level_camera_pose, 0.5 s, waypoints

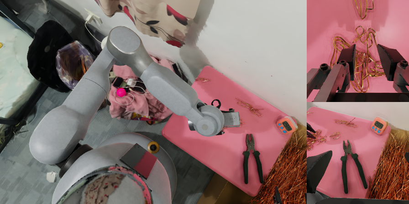R 451 808 -154, 17 59 79, 97 3 -23, 98. L 287 985 77, 41 91 2, 6 0 -100, 33. Camera 1669, 0 98 17, 100 0 0
R613702212517559579597503477098 L572746269541591502506500400033

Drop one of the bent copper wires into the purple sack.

L573753269541591502506500400013
